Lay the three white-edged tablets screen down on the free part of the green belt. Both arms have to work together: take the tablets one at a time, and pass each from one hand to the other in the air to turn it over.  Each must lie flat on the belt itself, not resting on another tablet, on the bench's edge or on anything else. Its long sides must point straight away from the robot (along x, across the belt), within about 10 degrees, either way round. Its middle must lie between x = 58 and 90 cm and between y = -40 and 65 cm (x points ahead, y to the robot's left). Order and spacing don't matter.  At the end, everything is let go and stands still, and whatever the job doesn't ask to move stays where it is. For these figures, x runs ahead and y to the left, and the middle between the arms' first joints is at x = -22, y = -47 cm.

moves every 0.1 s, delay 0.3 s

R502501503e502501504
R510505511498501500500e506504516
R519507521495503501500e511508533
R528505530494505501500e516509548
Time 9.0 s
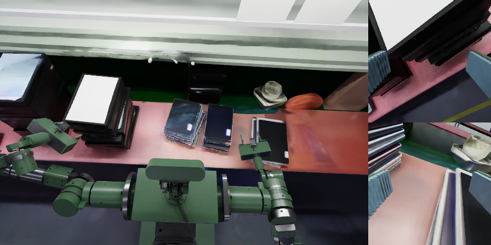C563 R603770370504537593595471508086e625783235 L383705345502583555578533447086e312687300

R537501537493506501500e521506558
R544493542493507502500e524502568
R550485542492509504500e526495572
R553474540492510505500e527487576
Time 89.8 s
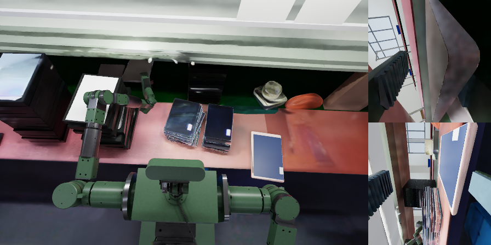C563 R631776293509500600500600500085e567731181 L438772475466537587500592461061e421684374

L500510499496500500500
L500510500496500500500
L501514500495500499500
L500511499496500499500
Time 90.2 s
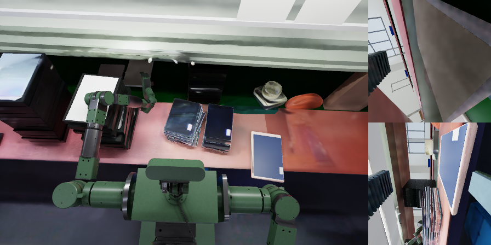C563 R631776293509500600500600500085e567731181 L438777475466543584499589454086e421685374

L500509499496500500500
L500511500495500500500
L502508494
L505503488
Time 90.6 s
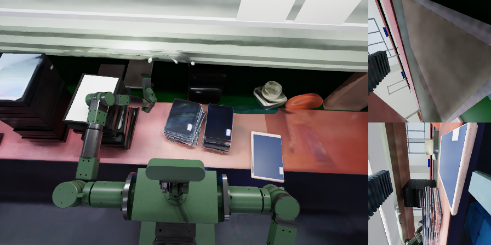C563 R631776293509500600500600500085e567731181 L438781475466547581499586449087e421687375

L506500487
L503500493
L503500493
L505500489
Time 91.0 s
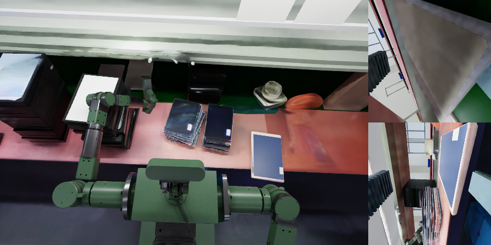C563 R631776293509500600500600500085e567731181 L440783471466550579499584446087e422686374

L505501488
L503500492
L503500493
L504501492
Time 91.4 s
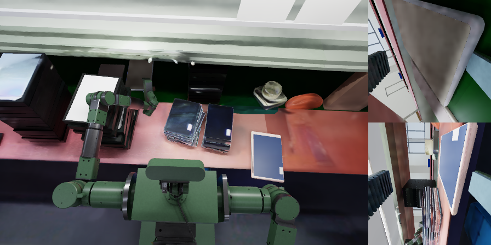C563 R631776293509500600500600500085e567731181 L441783468466550580499584446087e422685374

L504501492
L503501492
L502501493
L502501495
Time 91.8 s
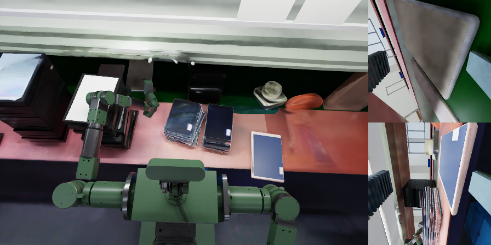C563 R631776293509500600500600500085e567731181 L442782465466549580499585447087e423684374

L502490494
L503480493
L502486496
L500497499
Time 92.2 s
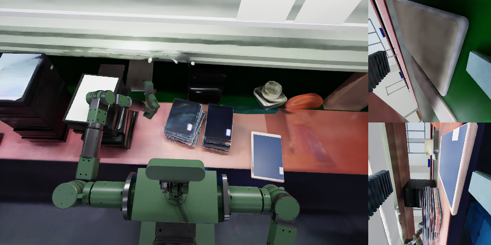C563 R631776293509500600500600500085e567731181 L443780462466549580499585447087e423681374

hold
hold
hold
L501500500500499499500e501500500
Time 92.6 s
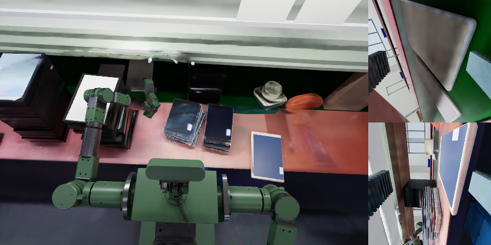C563 R631776293509500600500600500085e567731181 L444776462466549580499585448087e423677373

L506495500500497497500e502499500
L512489501500495494500e502497499
L518484500500493491500e503496498
L523480498500491489500e504494498
L529478495498489486500e505493497
L535477490496488483500e505492497
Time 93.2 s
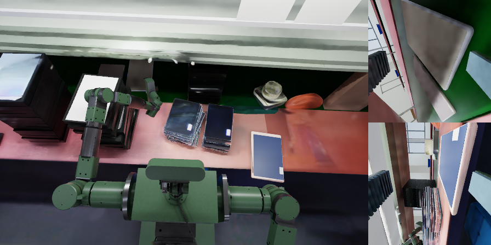C563 R631776293509500600500600500085e567731181 L447774461465552578508584447087e423677373

L542476484493487480500e505492497
L548475478490487479500e505491496
L553475471487489477500e505490496
L561473463484491475500e504490496
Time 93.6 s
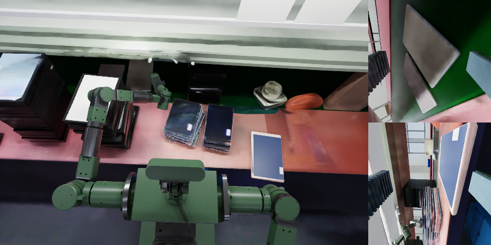C563 R631776293509500600500600500085e567731181 L463762456466567566540574446087e425673371

L568469455482493474500e505491496
L573463449479495473500e505491496
L574457441476499473500e506491496
L573449436476502473500e504491496
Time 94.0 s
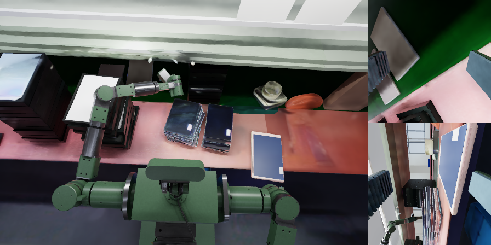C563 R631776293509500600500600500085e567731181 L488750439486589542569539440087e427669369

L570439433476505473500e504492496
L564432432476508474500e504493496
L555427433477509475500e505494497
L545424436478511476500e503494497
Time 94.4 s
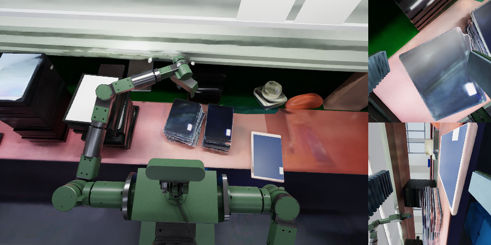C563 R631776293509500600500600500085e567731181 L518728411524597505573486433087e429665368

L534424441481512477500e503495497
L523430449484511480500e501496498
L514438457486510483500e503497498
L509447466489509486500e503497498
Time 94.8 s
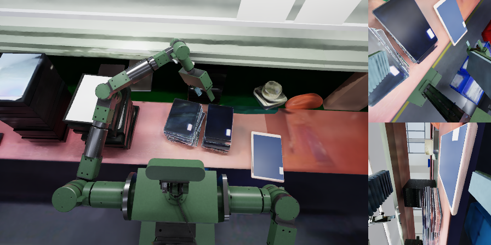C563 R631776293509500600500600500085e567731181 L537695383553579468549441436087e431663366

L504462477492507490500e504498498
L502478487496504495500e502499499
L501492495e501500500
hold
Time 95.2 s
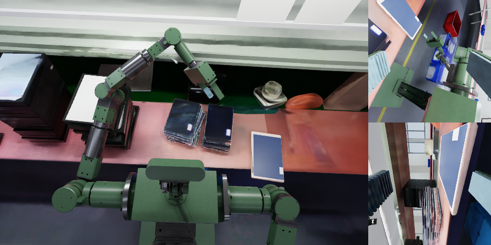C563 R631776293509500600500600500085e567731181 L541674369561561449529423443087e431662366

hold
hold
hold
R499512515e503515505
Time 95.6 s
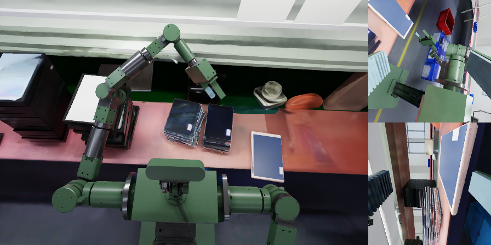C563 R631776293509500600500600500085e567733182 L541670366562557446525421444087e432662366

R496534549500501501500e509547519
R493543577e512568533
R493530567e510556531
R497510531e504524515
R499501506
hold
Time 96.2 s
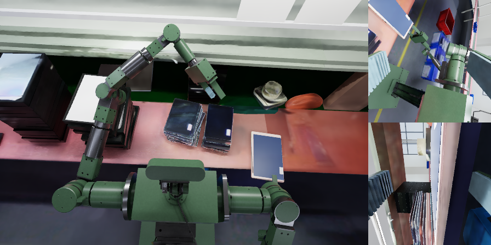C563 R629789318510500600499600500085e570749189 L541670366562557446525421444087e432662366

hold
hold
R500500500500500499460
R500500500500501499460
R500500500500500500460
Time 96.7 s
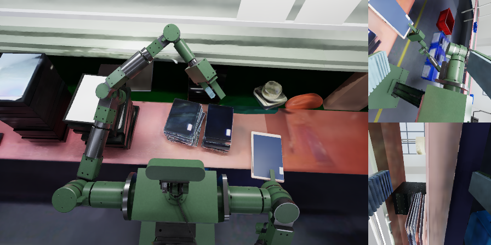C563 R629790320510500599499600500085e571754192 L541670366562557446525421444087e432662366

R500500500500500500460
R500500500500500499462
R500500500500500500480
R500500500500500500489
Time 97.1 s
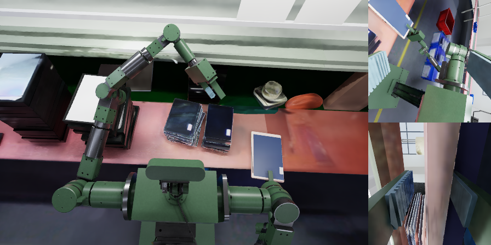C563 R629790320510500599500600500029e571754193 L541670366562557446525421444087e432662366

R500500500500500500489
R500500500500500500489
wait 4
R500496500
R500493500
R500488500
R500482500e492495499
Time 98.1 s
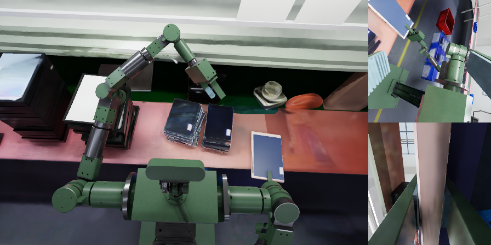C563 R629790320510500599500600500012e571753192 L541670366562557446525421444087e432662366

R500477499e492493497
R500473500
R500472500
R500472500
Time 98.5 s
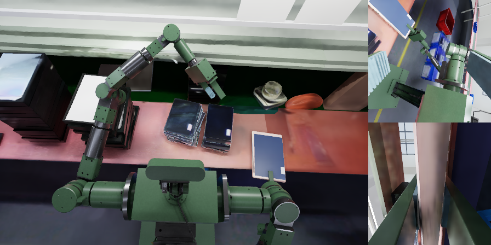C563 R630784319511502599500600498012e570750191 L541670366562557446525421444087e432662366

R500484499
R499496499
hold
hold
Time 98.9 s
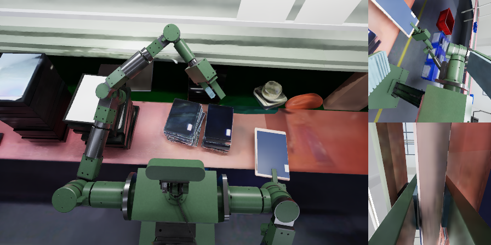C563 R630774319511502599500600498012e570747188 L541670366562557446525421444087e432662366

hold
R486479515507494501490e510509503
R450429542524478503490e537531513
R411377547540461504490e565550528
R440418523526475501490e544532520
R439421497525473500490e548528526
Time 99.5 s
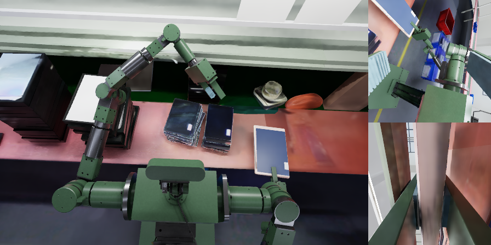C563 R625767324503493600499600507012e574749189 L541670366562557446525421444087e432662366

R423403477532462501490e563535539
R440426468525469499482e551525534
R479475485509488499478e521509514
R497496498502498500484
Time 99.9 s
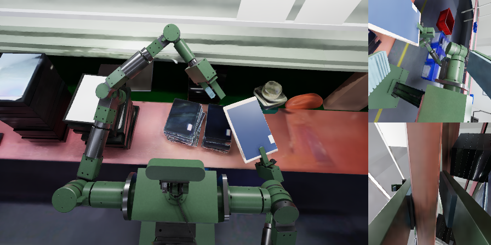C563 R588719331452444568478582553022e597765199 L541670366562557446525421444087e432662366

R500500501500501500489
R501500500500500501489
R500500500500499500489
hold
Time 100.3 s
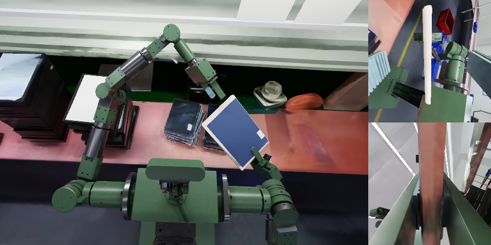C563 R582712327445440558475578557012e607770205 L541670366562557446525421444087e432662366

hold
hold
hold
R500500500500501501490
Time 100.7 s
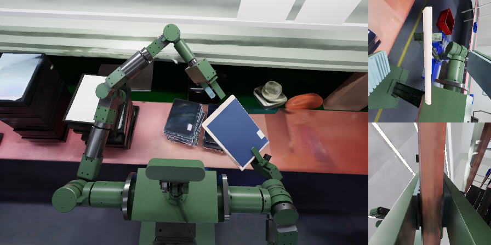C563 R582712327445440557474578557012e607770205 L541670366562557446525421444087e432662366

R500501500499501502490
R498502500499501503490e472506501
R497502500499502504490e461507502
R498502501499503505490
R498503501499503506490
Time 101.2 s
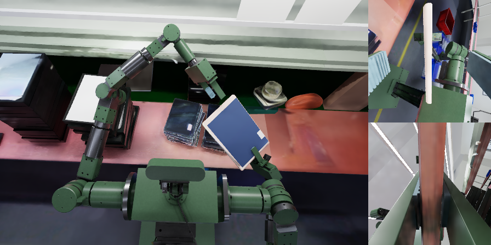C563 R582712327446439558473578557012e604770205 L541670366562557446525421444087e432662366

R497503501499503506490e467499498
R496502501499503505490e464499499
R497502501499503505490
R497502501498503506490
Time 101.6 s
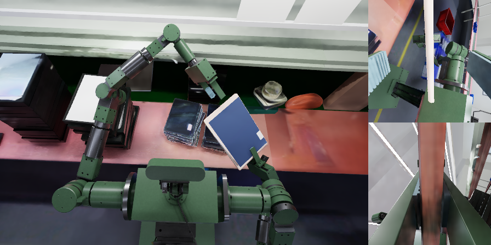C563 R581713328453436561469576557012e590771205 L541670366562557446525421444087e432662366

R497501500499502504490
R497501500499502504490e473496501
R496501501499503505490e466494500
R498501501499503504490
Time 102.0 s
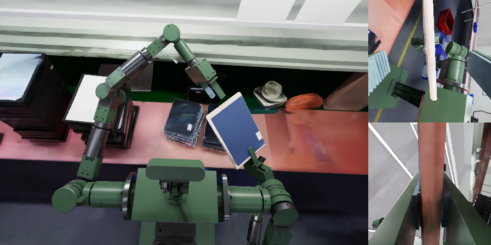C563 R580714328460434563466575557012e579769205 L541670366562557446525421444087e432662366

hold
hold
hold
hold
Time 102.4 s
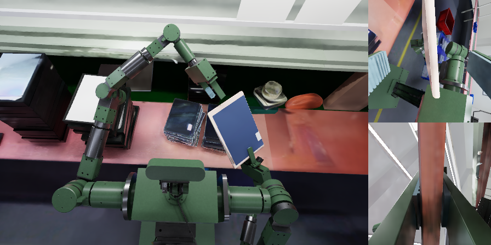C563 R579714328465432565464574557012e571768205 L541670366562557446525421444087e432662366

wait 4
L511510489500499503500e504499499
L531531467500497510500e514497495
L532536462501498511500e518497494
L515518481501500505500e509498497
L503503497
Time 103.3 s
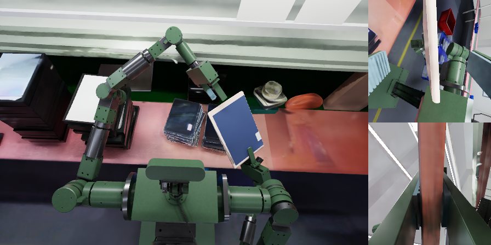C563 R579714328465432565464574557012e571768205 L545674363560560447529422445087e433661365

hold
hold
hold
L500500501500500500460
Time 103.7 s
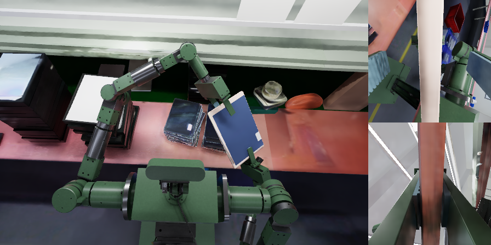C563 R579714328465432565464574557012e571768205 L551681354556565448535425444087e437661363

L500500500500500500460
L500500500500500500460
L500500500500500500460
L500500500500500500461
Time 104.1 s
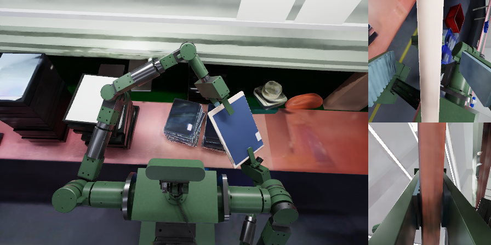C563 R579714328465432565464574557012e571768205 L551681355556565448535425444052e437661363

L500500500500500500479
L500500500500499500489
L500500500500499500489
L500500501500500500490
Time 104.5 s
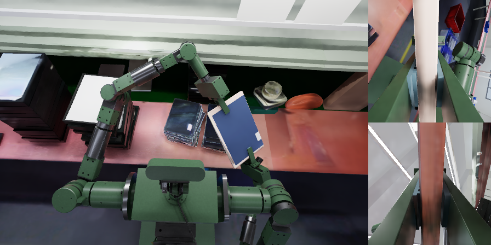C563 R579714328465433565465574557012e571768205 L550681355556565449535425443012e437660363

hold
hold
hold
hold
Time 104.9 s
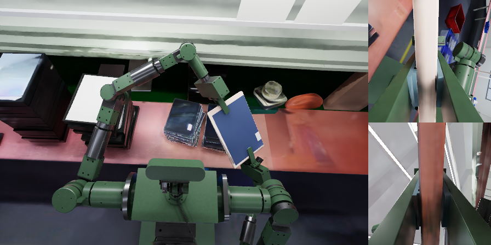C563 R579714328465433565464574557012e571768205 L550681355556565449535425444012e437660363

R500500500500500500540
R500500500500500500540
R500500500500500500540
R500501501500500500540
R500501501500500500525
R500500500500500500508
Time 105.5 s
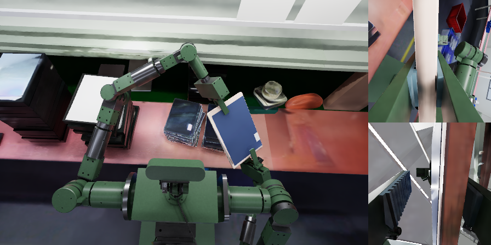C563 R579713328465432564463573558052e571768205 L550682355555566449536426443012e437661363

hold
hold
hold
hold
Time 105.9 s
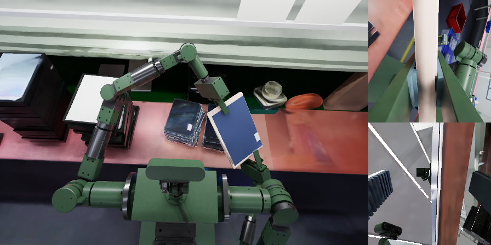C563 R579713328465431564463573558085e571767204 L550682355555566449536426443012e437661363

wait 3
R511522499496502499500e502493492
R538568488489508498500e505478477
R560594469484513497500e506466467
R552574465486511497500e506470473
R523530482494505499500e503487489
R504506496
hold
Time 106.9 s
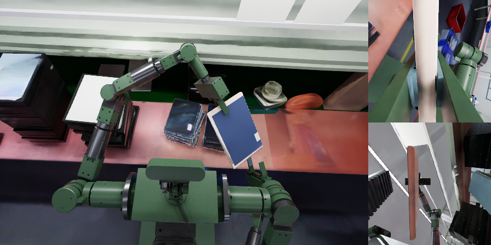C563 R598744317474446580473583548085e572759196 L550682355555566449536426443012e437661363

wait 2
L487509506507499506490e495490497
L452527525523498521490e482468490
L408533551538495536490e470446479
L377516569544491543490e463437469
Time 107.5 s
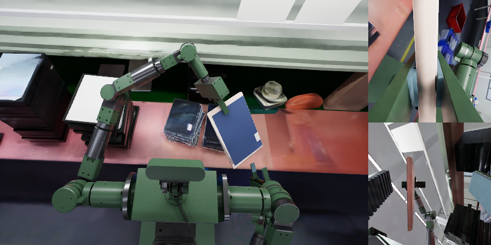C563 R598745316475446580473584548085e572756194 L549683355554568450537428442012e436658363

L377491567540488539490e465444466
L414482543526490526490e477464475
L466489516510496510490e491486489
L495497502
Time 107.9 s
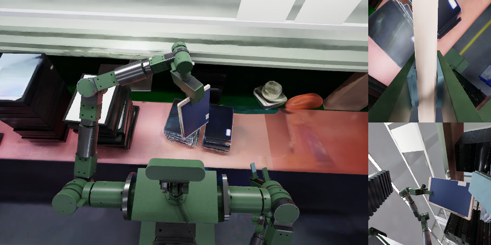C563 R598745316475446580473584548085e572756194 L503691382506599509566503425012e424639354

L499500501
L498500501
hold
hold
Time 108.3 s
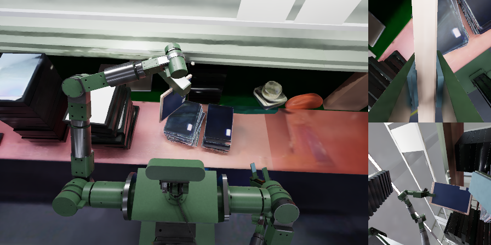C563 R598745316475446580473584548085e572756194 L495688386498598518568515428012e420632350

hold
L498504506502499501490e501501501
L494517519506499505490e504503502
L487532535512498510490e509505503
L480543547517499514490e512507505
L475548553520502517490e514510506
L472551555520506520490e517512507
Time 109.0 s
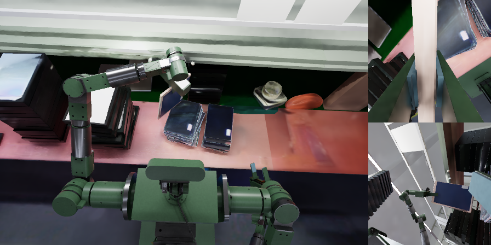C563 R598745316475446580473584548085e572756194 L493693392492597525568523431012e421633350

L472552550519510521490e518513507
L473551542516513521490e517513506
L476550532511516520490e516513506
L479547522507517518490e514512505
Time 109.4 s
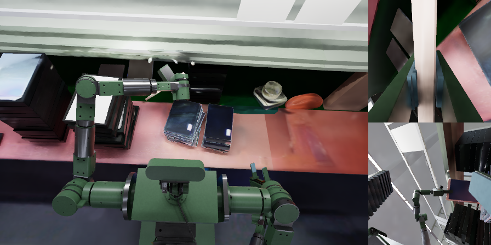C563 R598745316475446580473584548085e572756194 L482718418471577557551563441012e428637353

L483542513504515515490e512511505
L487533507502511511490e509509504
L492520502500507507490e505505502
L496506501500503503490e502501500
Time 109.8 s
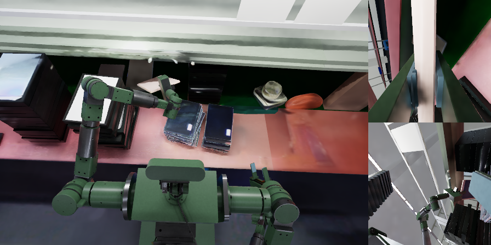C563 R598745316475446580473584548085e572756194 L475736428469561573521579442012e433642355

hold
hold
hold
hold
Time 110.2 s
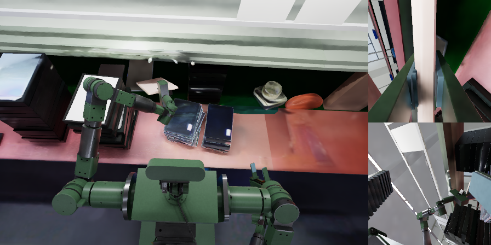C563 R598745316475446580473584548085e572756194 L472743429471558576509581442012e435644356

L500500504501500499490e501502501
L502502516504500497490e503506503
L504504532508500495490e506512506
L505507544511502494490e508518508
L505509552512504494490e509521510
L505510556512506494490e510525511
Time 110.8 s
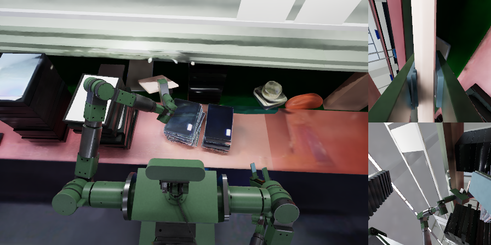C563 R598745316475446580473584548085e572756194 L474744437474555580514584447012e437647357

L507512555512509495490e511527511
L507516552510511497490e512530510
L506521546507512499490e512532510
L506525539505513502490e511532509
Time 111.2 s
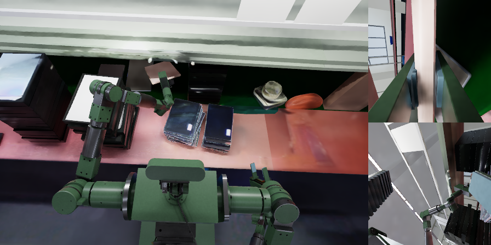C563 R598745316475446580473584548085e572756194 L477748460487541590519590462012e441657361

L504528531503513504490e510531507
L501529524500511505490e509528505
L500529517498509506490e508525504
L498525512498508506490e506521503
